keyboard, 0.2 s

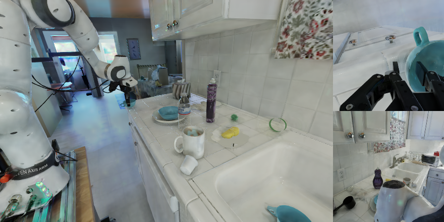R -305 330 982, -8 97 24, -22 -25 94, 33. Camera 377, -3 38 92, 100 7 0

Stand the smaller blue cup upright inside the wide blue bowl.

> x1
